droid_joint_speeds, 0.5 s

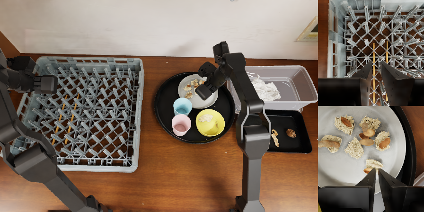R joints 5 140 130 -69 -3 -36, 517 -188 55, 18 7 -98, 65 -75 7, 4. L joints 32 127 132 -76 12 33, 434 477 200, 38 0 -92, -3 -100 -1, 13. Camera 56 40 805, 44 0 -90, 0 -100 -1

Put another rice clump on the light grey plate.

[0.05, -0.22, -0.31, -0.02, -0.01, 0.56, 0.94, 0.00, 0.00, 0.00, 0.00, 0.00, 0.00, 0.84]
